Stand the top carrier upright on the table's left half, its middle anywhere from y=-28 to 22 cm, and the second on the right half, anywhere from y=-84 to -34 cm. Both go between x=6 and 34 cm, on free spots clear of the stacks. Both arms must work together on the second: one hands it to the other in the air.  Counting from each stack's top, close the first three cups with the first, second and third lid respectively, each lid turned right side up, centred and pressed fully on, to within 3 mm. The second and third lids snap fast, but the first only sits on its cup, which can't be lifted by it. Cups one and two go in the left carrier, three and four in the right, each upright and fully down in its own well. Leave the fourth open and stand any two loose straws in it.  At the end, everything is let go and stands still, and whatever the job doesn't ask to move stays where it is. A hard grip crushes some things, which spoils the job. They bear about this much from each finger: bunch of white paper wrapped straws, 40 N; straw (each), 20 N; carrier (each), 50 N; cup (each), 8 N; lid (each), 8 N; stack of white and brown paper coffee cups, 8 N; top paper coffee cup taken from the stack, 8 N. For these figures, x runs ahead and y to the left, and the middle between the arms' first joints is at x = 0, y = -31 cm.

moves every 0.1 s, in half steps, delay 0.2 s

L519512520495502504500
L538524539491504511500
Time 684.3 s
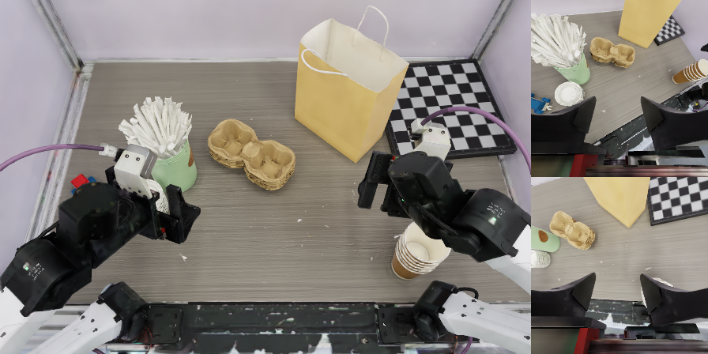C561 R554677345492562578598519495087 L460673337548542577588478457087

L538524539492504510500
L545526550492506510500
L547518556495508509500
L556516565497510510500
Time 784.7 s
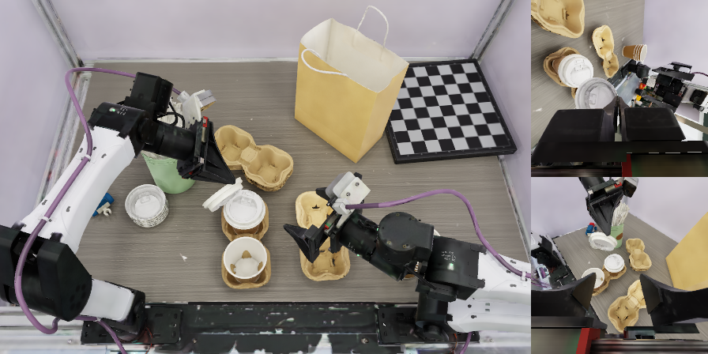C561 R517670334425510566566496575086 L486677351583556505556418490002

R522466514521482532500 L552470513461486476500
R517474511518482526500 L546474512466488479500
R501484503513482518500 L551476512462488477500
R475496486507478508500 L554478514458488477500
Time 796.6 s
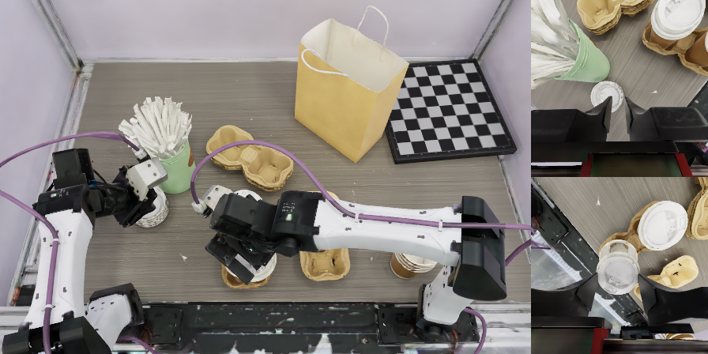C561 R490702323462588528558499581077 L439707353556566551553520417025

L505540496503508495500
L507540492499506493500
L505534491499504493500
L508532490498504492500
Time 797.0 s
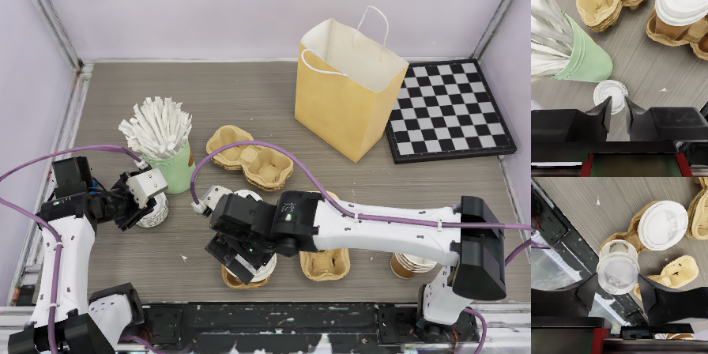C561 R490702323462588528558499581077 L438711354555564553550525417025

L509534489498504492500
L509534489498504492500
L509530489495504493500
L510522490493504492500
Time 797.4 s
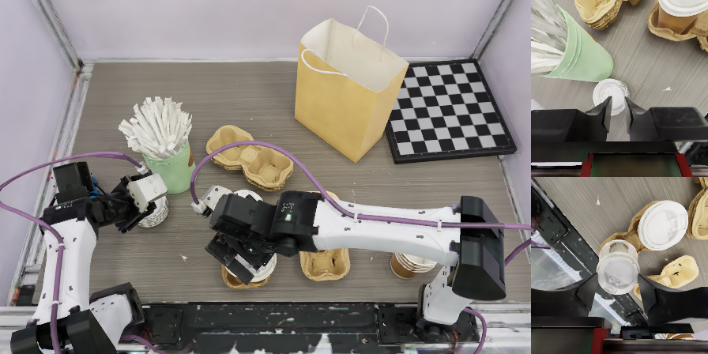C561 R490702323462588528558499581077 L437714354555563554549528417025

L511518488493502492500
L512518486492502489500
L512518486491502488500
L513520484490502490500
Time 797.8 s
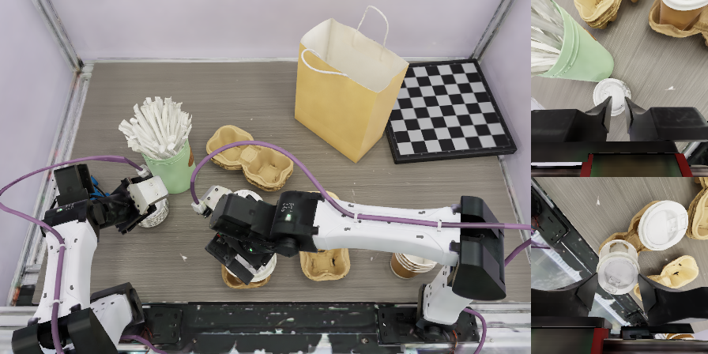C561 R490702323462588528558499581077 L437714355555563555548530417025

L512518486490502490500
L509514487492500493500
L508506490496500495500
L504502493
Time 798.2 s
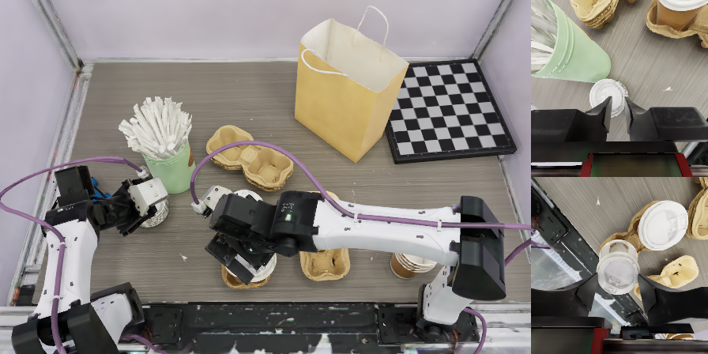C561 R490702323462588528558499581077 L438716354558563552548526416025

hold
hold
hold
hold
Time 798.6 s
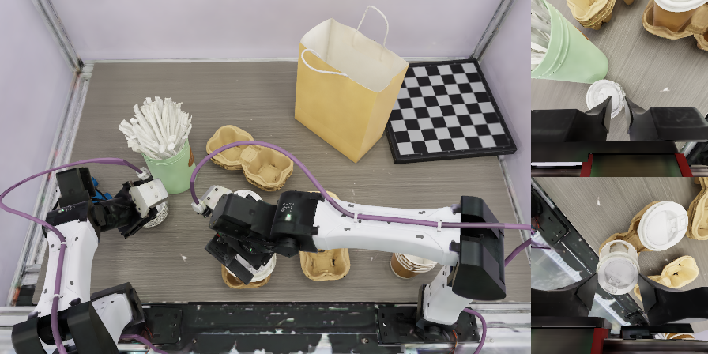C561 R490702323462588528558499581077 L438716353559562552548525416025

hold
hold
hold
R493506508505500507500 L498510499
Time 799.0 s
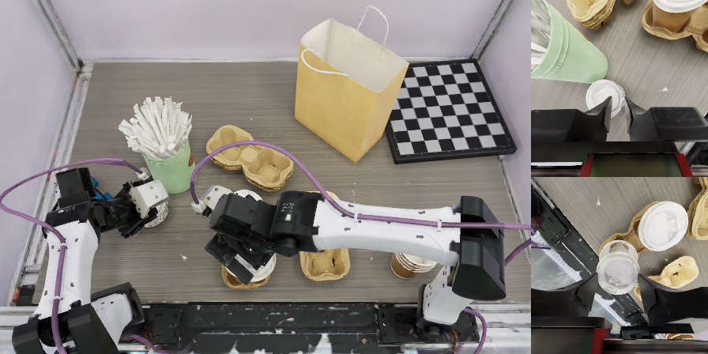C561 R490702323462588528558499581077 L439716353559562552548525416025

R487512511509500512500 L498518499
R486514513509500512500 L498520499
R496520511509498509500 L498518504
R498514508507498508500 L495514509
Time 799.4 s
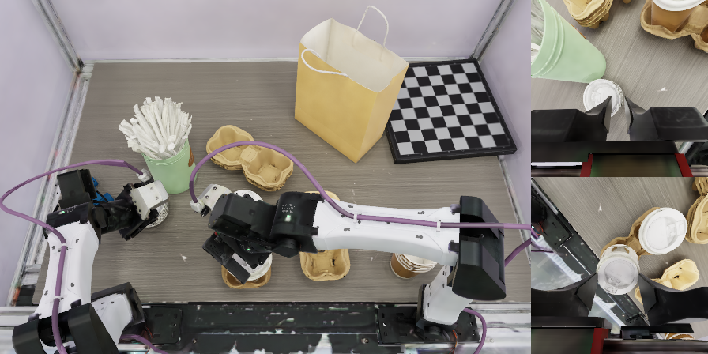C561 R488704324459586530559500581077 L439718351559563551549522416025

R500514509507498508500 L495516509
R503508506505500507500 L495514509
R506502506504500505500 L497514510
R510498503 L496514511
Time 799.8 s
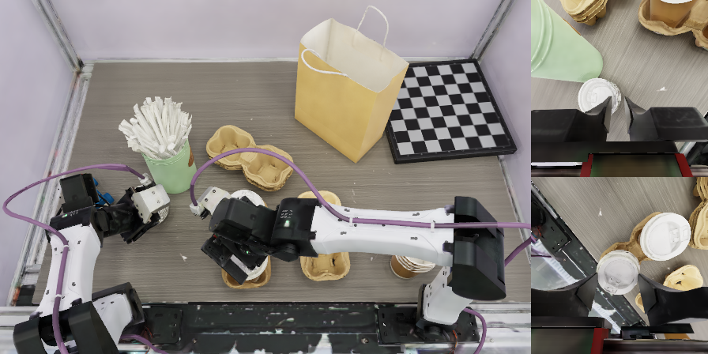C561 R486706325456584532558500581077 L439721351559563551549522416025

R512496502 L496516511
R514498503 L495512509
R515498502 L494506511
R513498501 L495500509
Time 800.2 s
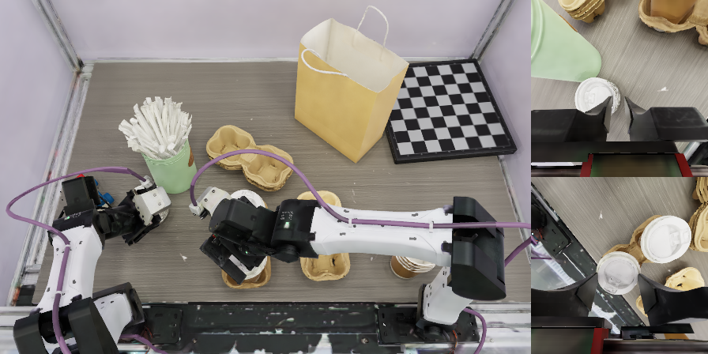C561 R485706325455583532558500581077 L439723351559563551549522416025

R509500500 L497500510
R504502502 L497500510
R502504501 L495500509
R502504501 L496502507
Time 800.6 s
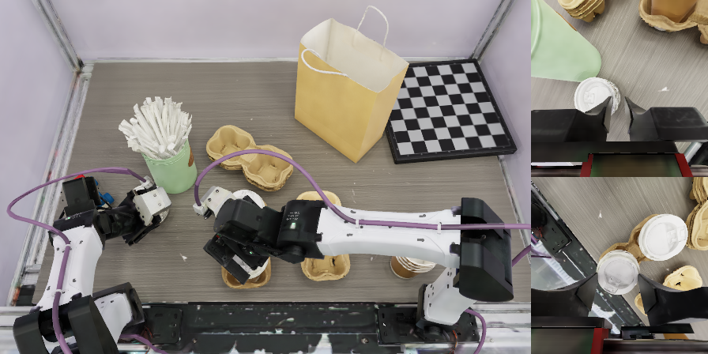C561 R487705325454582533558500581077 L439723352559563551549523416025

R500504500 L498502504
R500504500
R500504500
hold
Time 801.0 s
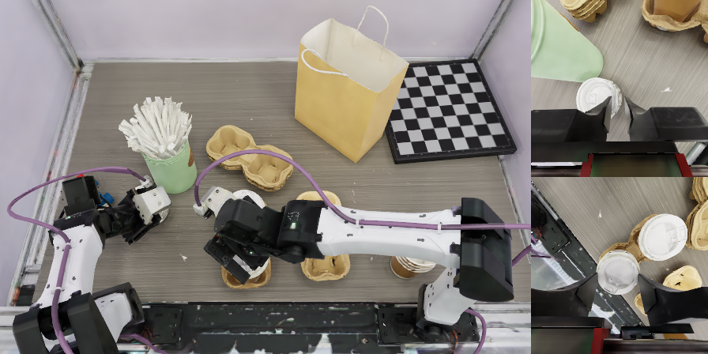C561 R487705325454582533558500581077 L439723352558562552549524416025

R500504500
R500504500
hold
R500506500 L500500500500500500480
R500508500 L500500500500500500480
R500512500 L500500500500500500486
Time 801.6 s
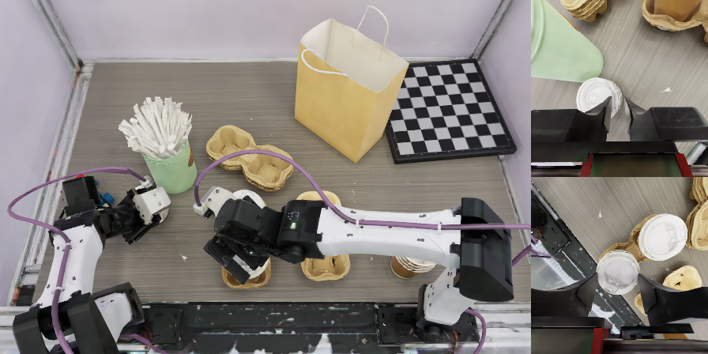C561 R487705325454582533558500581077 L439723352558562552549524416011

R499514502
R496516503
R495514502
R495516502
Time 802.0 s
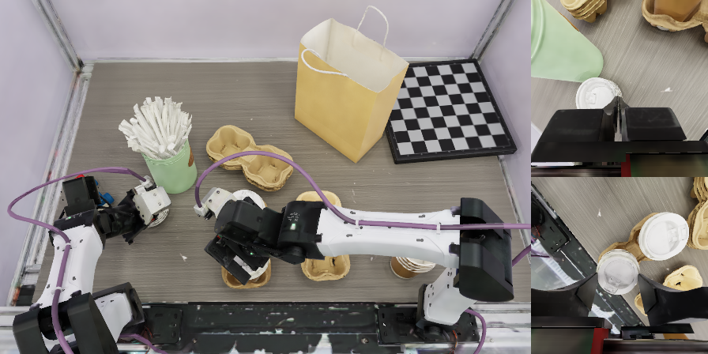C561 R487706325454583533558499582077 L439723352558562552549524416003

R495516502
R495518502 L500492500
R495518502 L500486500
R497518501 L500472500
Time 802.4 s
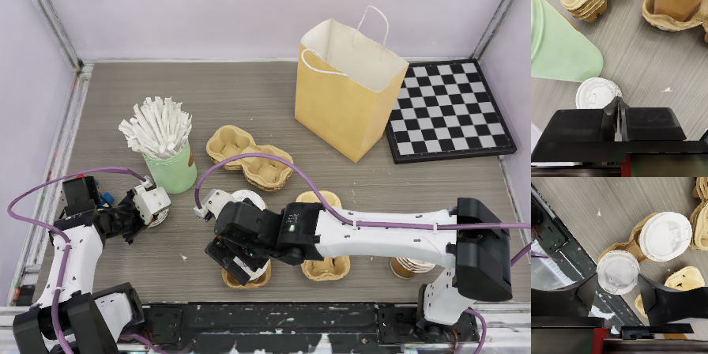C561 R487708325454582533558499582077 L439723352558562552549524416003

R501520498 L500460500
R504520497 L498456504
R504518497 L496452507
R505518496 L497458505
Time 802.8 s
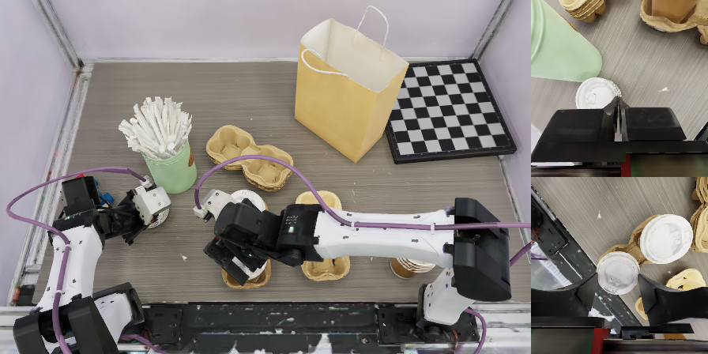C561 R486709326453581534558499582077 L439721352559562552549524416002

R505514496 L498462504
R504514497 L498462504
R504512497 L497462505
R505512496 L497460505
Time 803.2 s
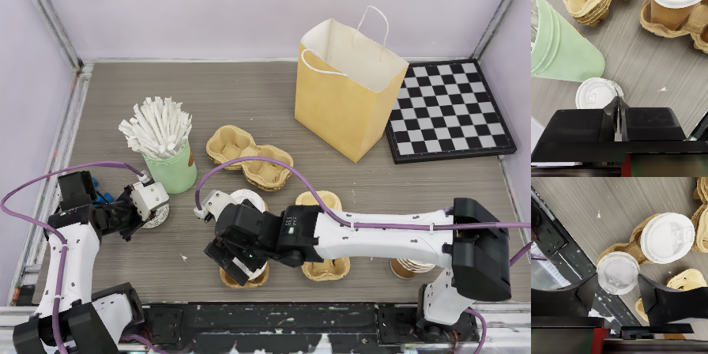C561 R486709326453581534558499582077 L439718352559563551549523416002

R505512496 L499464506
R505510496 L499470506
R506510497 L499476506
R506510497 L497478505
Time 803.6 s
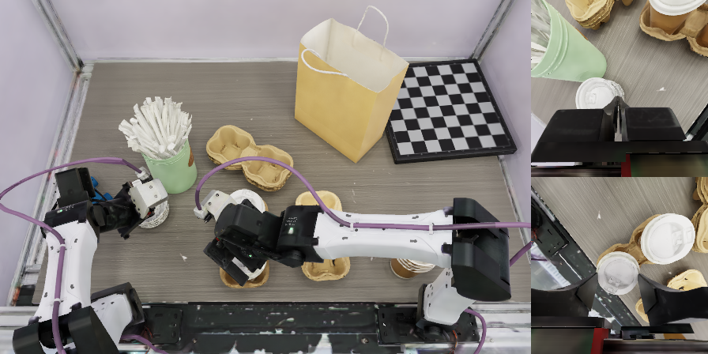C561 R486709326453581534558499582077 L439715352559563551549523416002

R506510497 L499478506
R506510497 L498478508
R508508498 L498480508
R508508498 L498488504
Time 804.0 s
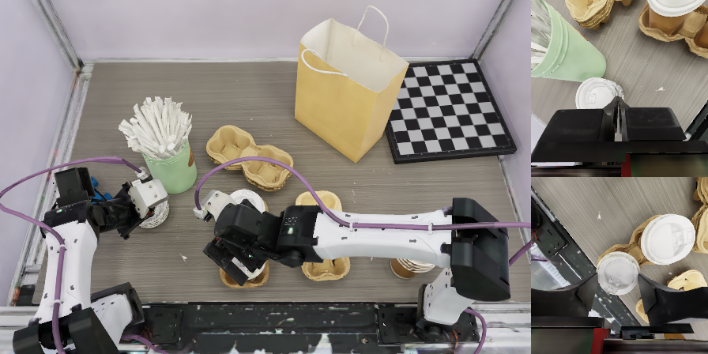C561 R485709326453581534558499582077 L439714352559563551549523416002

R508508498
R508508498
R508508498
R508508498
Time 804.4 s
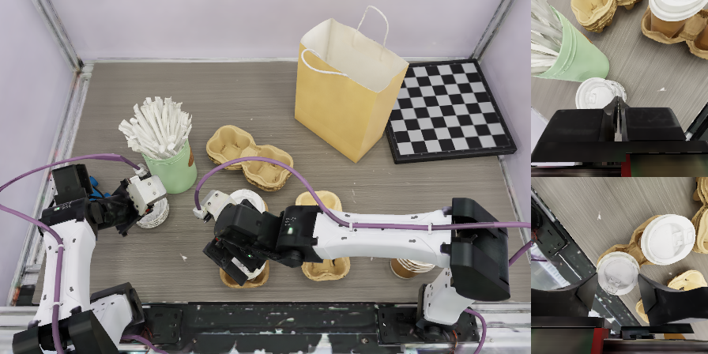C561 R485710326453581534558499582077 L439713352558562552549524416002

R508508498
R506508497
R506504497499500497510
R505502498499500497510
R503498499499500497508
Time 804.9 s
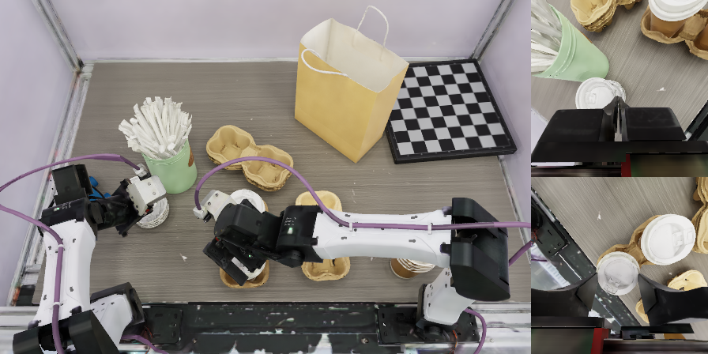C561 R486710326453581534558500582078 L438713352558563552549524416002

R498490504
R498488504
R498488504
R501482503501500498500
R504474500499500497500
R506458501
R506444501500500496500
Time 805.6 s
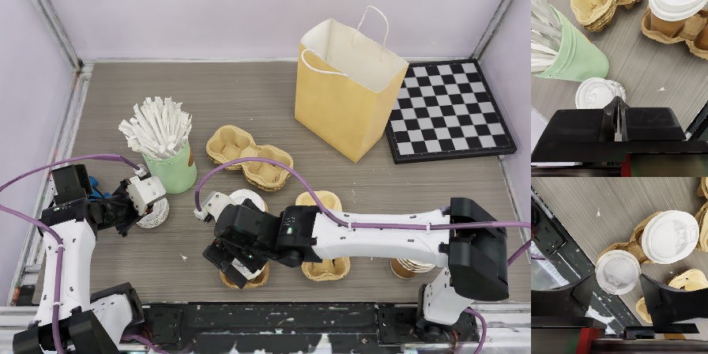C561 R487710325455583532557499582086 L438713352558563552549524416002

R504422505503502499500
R489392512507504508500
R492374518512508520500
R502370522513514526500
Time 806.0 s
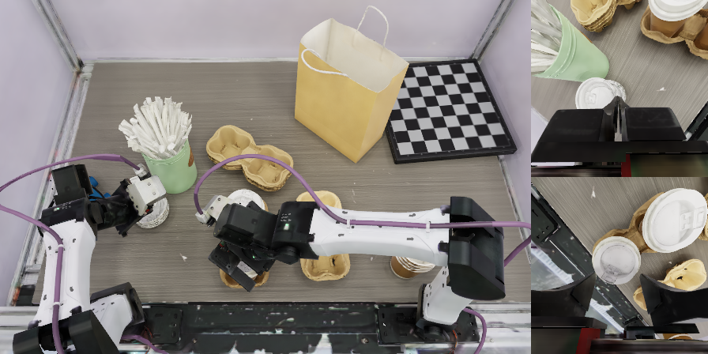C561 R492709323465589528557497582086 L438713352558563552549524416002

R532390520516520525500
R552398522518524526500
R557408525519526527500
R567428523517528523460
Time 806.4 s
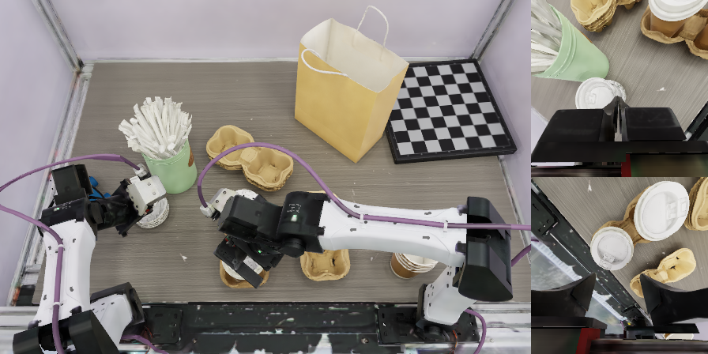C561 R500700323466589530561496579086 L438713352558563552549524416002

R569442524516530520460
R572448524517530519460
R546448523516524520475
R546446523518524521480
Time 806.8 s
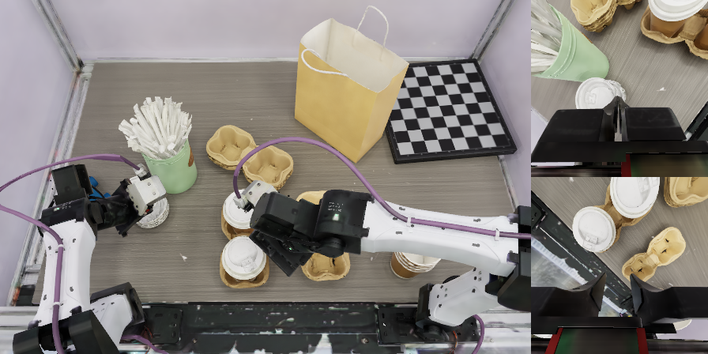C561 R512699323470589534568494573044 L438713352558562552549524416002

R550450525519526520490
R567456523520528518500
R550452525519524520500
R550452525519524520500
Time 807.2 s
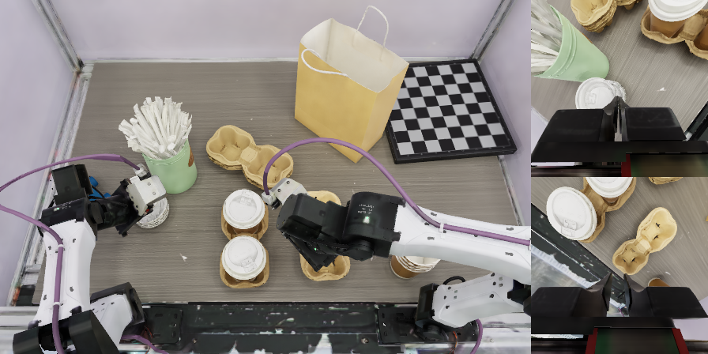C561 R523698323475589538574492567024 L438712352558562552549524416002

R554454526520526518500
R569462524519528515500
R554460523518524517500
R555458524518524517500
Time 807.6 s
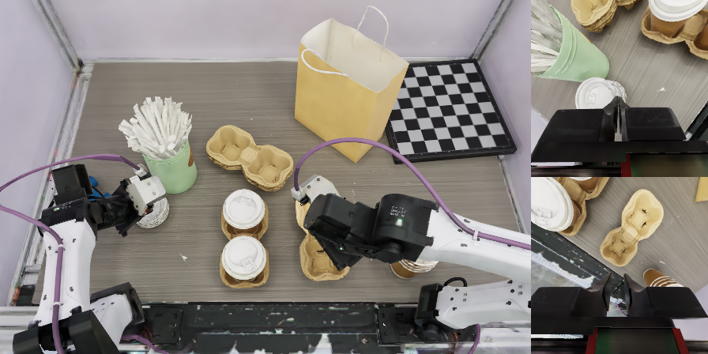C561 R535697323479588542579491560024 L438712352558562552549524416002

R558462523519524515500
R572466524520526513500
R554464523520522513500
R555466524520520513500
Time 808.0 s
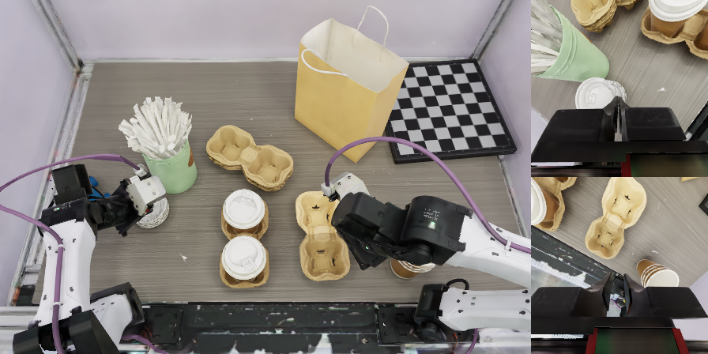C561 R546697323483588545585490552024 L438712352558562552549524416002

R551470524521518512500
R553474525520518509500
R546472523520514509500
R526468523519510511500
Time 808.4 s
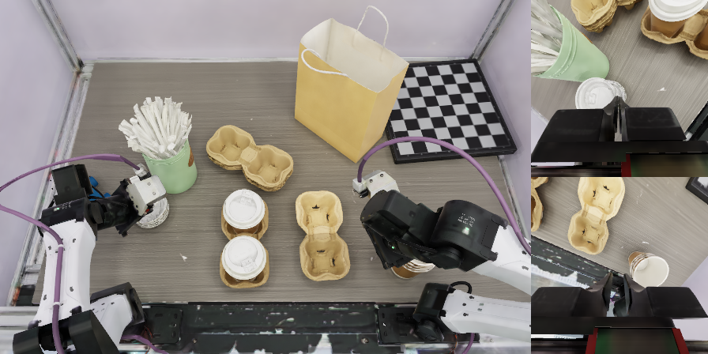C561 R557696323488587548590490542024 L438712352558562552549524416002

R517476523519506511500
R509482521519504511500
R506484522520502513500
R504482523520502513500
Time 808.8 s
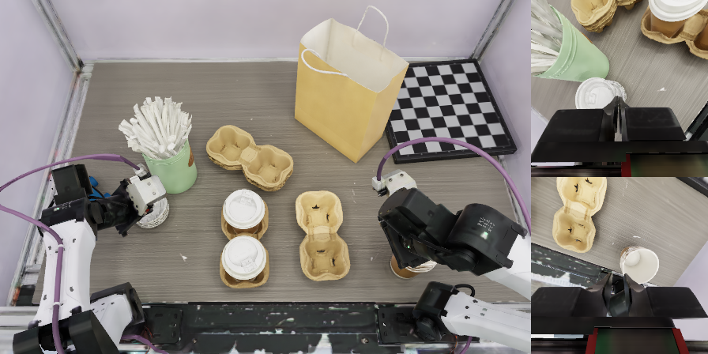C561 R563697323492587549592487538024 L438712352558562552549524416002

R500478525522502514500
R497478526522502514500
R496478528522502514500
R493476528521502516500
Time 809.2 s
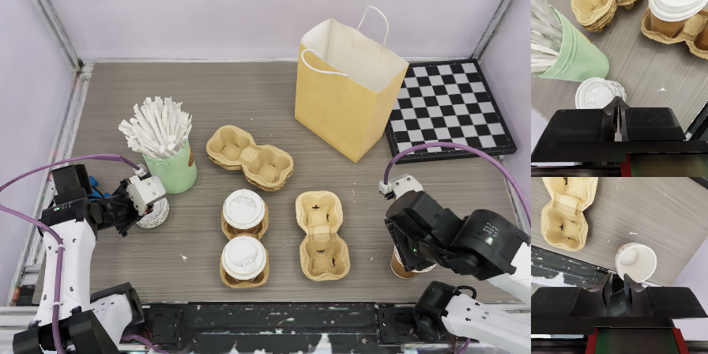C561 R567700322494587548592486536024 L438712352558562552549524416002

R488470530523502517500
R481468531523500517500
R478466531523498517500
R478466531523500517500
